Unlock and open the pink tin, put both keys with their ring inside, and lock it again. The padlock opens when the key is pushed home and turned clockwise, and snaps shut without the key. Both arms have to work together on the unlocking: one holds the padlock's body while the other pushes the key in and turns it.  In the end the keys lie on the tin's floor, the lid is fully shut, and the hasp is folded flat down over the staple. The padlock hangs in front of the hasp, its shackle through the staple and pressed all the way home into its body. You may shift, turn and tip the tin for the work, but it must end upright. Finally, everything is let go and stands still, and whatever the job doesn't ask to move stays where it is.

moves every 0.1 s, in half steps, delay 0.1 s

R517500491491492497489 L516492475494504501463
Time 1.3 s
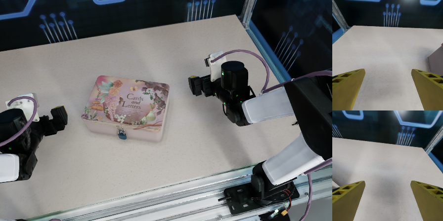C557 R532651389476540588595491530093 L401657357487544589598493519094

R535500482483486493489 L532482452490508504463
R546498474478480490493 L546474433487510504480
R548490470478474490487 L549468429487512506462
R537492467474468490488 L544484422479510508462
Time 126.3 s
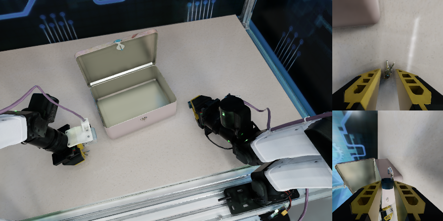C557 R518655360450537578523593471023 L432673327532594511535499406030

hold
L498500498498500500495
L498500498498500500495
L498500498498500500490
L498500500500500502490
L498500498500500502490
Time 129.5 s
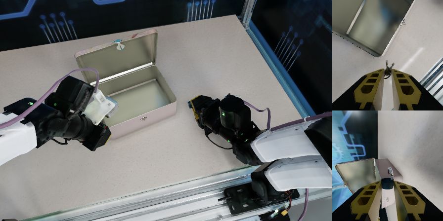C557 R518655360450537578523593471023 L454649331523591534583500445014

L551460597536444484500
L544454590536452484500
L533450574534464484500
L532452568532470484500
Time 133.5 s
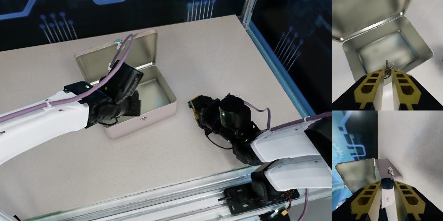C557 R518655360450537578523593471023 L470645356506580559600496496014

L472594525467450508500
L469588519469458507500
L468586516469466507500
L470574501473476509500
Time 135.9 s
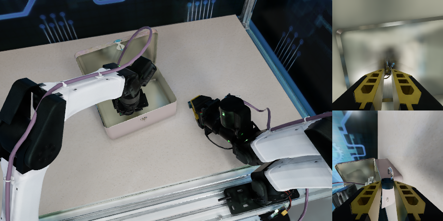C557 R518655360450537578523593471023 L467670366489594531595501533014

hold
hold
hold
L500498498500500500515
L500498500500500500515
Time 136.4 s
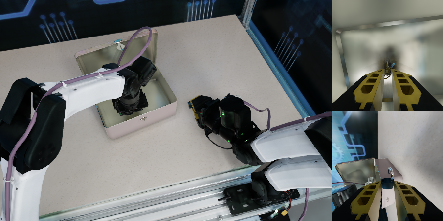C557 R518655360450537578523593471023 L467670366489594531595501533016

L500498498500500500510
L500500498
L500500500
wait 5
L502464486511504504500
L504430473521510507500
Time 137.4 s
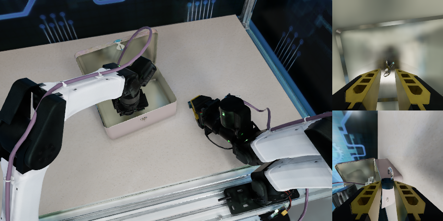C557 R518655360450537578523593471023 L467671366489594531595501533028

L507396460534512510500
L518356462546514510500
L529338469555510511500
L525342469555504511500
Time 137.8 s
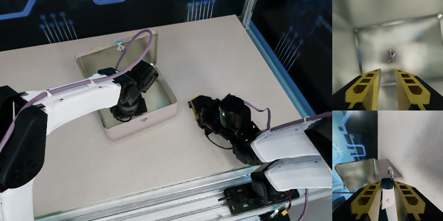C557 R518655360450537578523593471023 L467660357486591540596503528028

L517348481544494511507
L508352488533486513507
L498350513524482510507
L495348529524480508500
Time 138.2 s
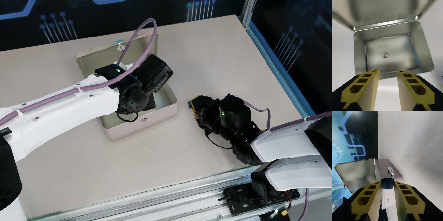C557 R518655360450537578523593471023 L474634355485580558596498528036

L476378551516482513500
L463412567509482519500
L453430581506482521500
L442428589505482519500
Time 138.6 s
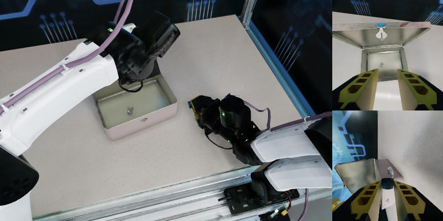C557 R518655360450537578523593471023 L475616364482575564594493534037

L455450556503490520500
L467478518499496520500
L476504490493502521500
L488506492495502517500
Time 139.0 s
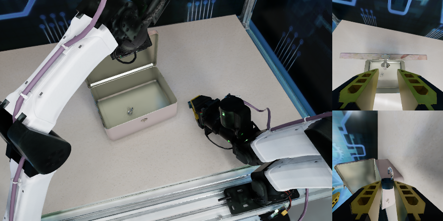C557 R518655360450537578523593471023 L469608374475573563591495542037

L496502499500502514500
L496500503502502512500
L501500504504502510500
L503500504503502506500
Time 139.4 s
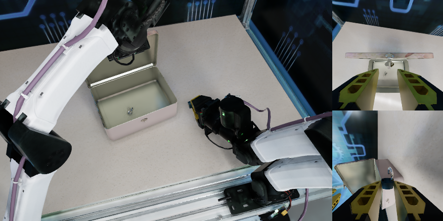C557 R518655360450537578523593471023 L468608374473573563591499541037

L505502503
L505504503
L505504503
L505502503
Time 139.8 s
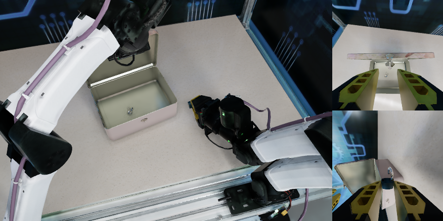C557 R518655360450537578523593471023 L467608373471572563591501541037

L505498505
L505496503
L503496504
hold
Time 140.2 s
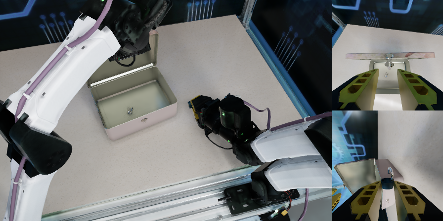C557 R518655360450537578523593471023 L468608374471572563591501541037

hold
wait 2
L497510507498498500500
L496516513
L495522517
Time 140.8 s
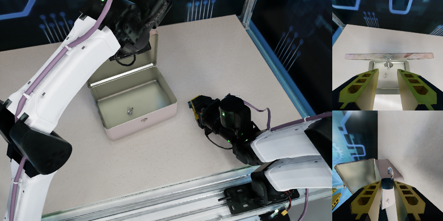C557 R518655360450537578523593471023 L468608374471572564591500541037

L494520515
L494520515496498501496
L491514516
L491514518
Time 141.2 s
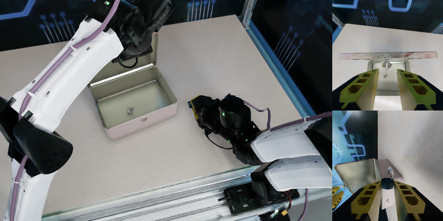C557 R518655360450537578523593471023 L469612375471572563591502541034

L487514518498496498500
L489518518
L491518516
L492512514
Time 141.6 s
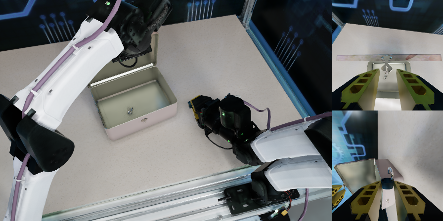C557 R518655360450537578523593471023 L468613377470572563591501542034

L493510509
L493510507
L493510507
L493510507
L495510505
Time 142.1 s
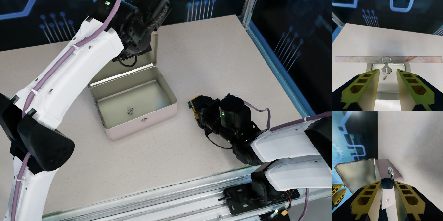C557 R518655360450537578523593471023 L467613378470572563591501542034

L499510504
L502506500
L504502499
hold
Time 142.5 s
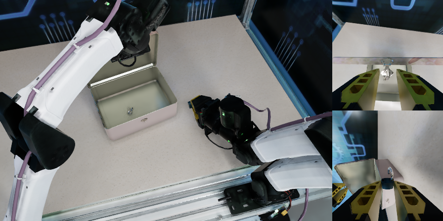C557 R518655360450537578523593471023 L467614378470573562591502542034

hold
hold
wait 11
L500498500500500500495
L500498500500500500495
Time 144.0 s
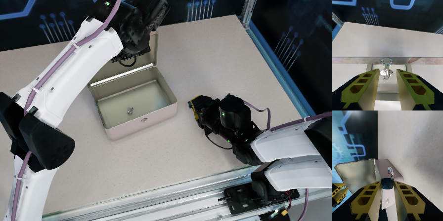C557 R518655360450537578523593471023 L467615378470573561591502542033

L500498500500500500493
L500498500500500500493
L500498500500500500493
L500498500500500500493
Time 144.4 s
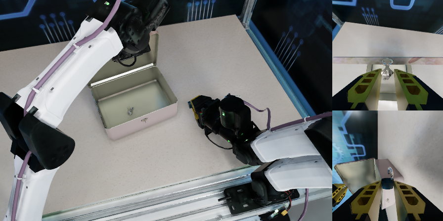C557 R518655360450537578523593471023 L467614378470573562591501542024

L500500498500498500493
L498500498498498500495
L498500498500498500495
L497500496500498500506
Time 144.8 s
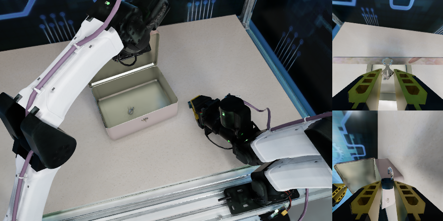C557 R518655360450537578523593471023 L468614379471573562591501542023

L497500494
L495500495
L495500497
L497500496
L497500494
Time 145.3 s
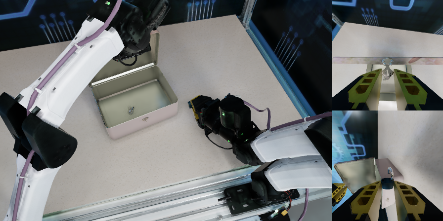C557 R518655360450537578523593471023 L467614379470573562591501542023

L497500494
L497500494
L497500494
L497500494
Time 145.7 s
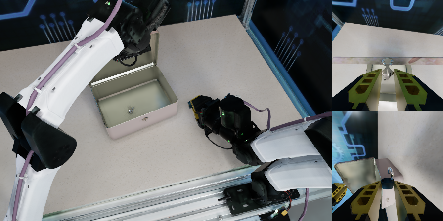C557 R518655360450537578523593471023 L467614379470572562590501543023

L511512470502500502500
L524522447507500505500
L522522450507500503500
L533528454511502504500
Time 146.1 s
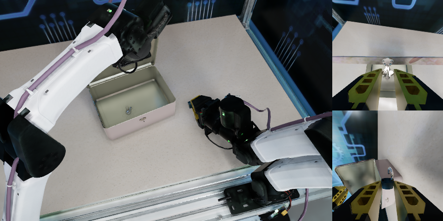C557 R518655360450537578523593471023 L469617371469572562590502543023

L531530458515500506500
L525522469515500506500
L527526469519500505500
L527528469523498504500
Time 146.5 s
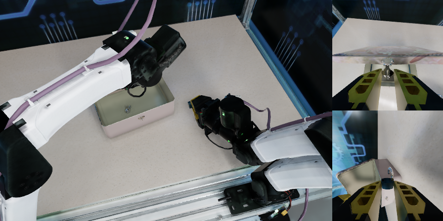C557 R518655360450537578523593471023 L472624364467570563591504542023

L520514476521498503500
L523512478525498502500
L522514476527498504500
L519508481525500502500
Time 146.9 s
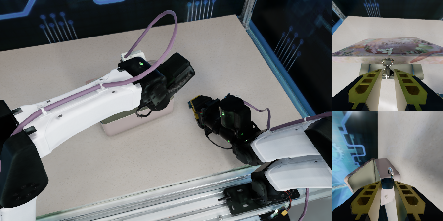C557 R518655360450537578523593471023 L475633357465567566590505543023

L523514482527500502500
L521518482529500501500
L520510488527500502500
L520518488527500502500
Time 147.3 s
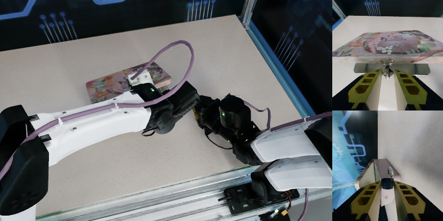C557 R518655360450537578523593471023 L477642351463562570590506542023

L521526492529500501500
L517526495525500502500
L520530501524498500500
L521532507522498500500
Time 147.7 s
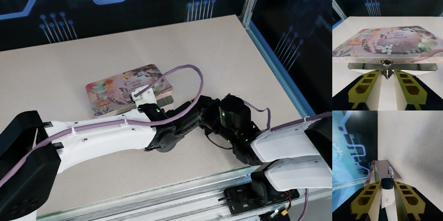C557 R518655360450537578523593471023 L477648347463556574591505542023

L522534508520498501500
L520540509518498501500
L520534511518498501500
L518530511518498501500
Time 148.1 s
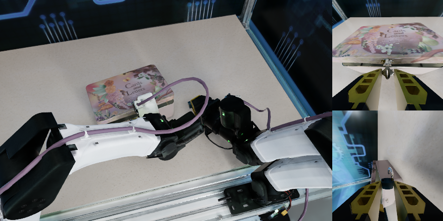C557 R518655360450537578523593471023 L478653346461553576590505542023

L516520511516500499500
L516516511516500499500
L516514511514500500500
L518516511514500500500
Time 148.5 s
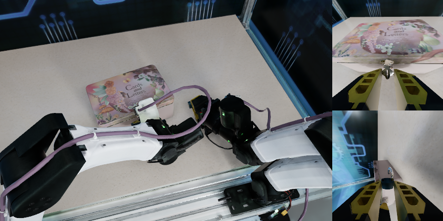C557 R518655360450537578523593471023 L478657346461550577590505543023

L518520511514500500500
L518522509514500500500
L516520509514500500500
L516512509514500500500
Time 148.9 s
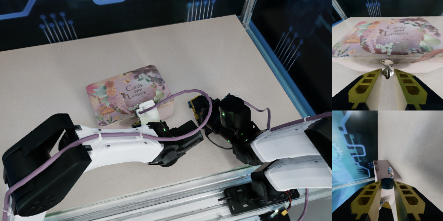C557 R518655360450537578523593471023 L478659346461549578590505543023

L516508509512500500500
L518504509512500500500
L518504509512500498500
L516504509512500498500
L516504509510500498500
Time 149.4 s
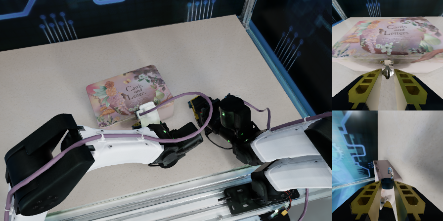C557 R518655360450537578523593471023 L478660346461548578590504543023

L515502508510500498500
L513500506506500497500
L513500504
L511500504
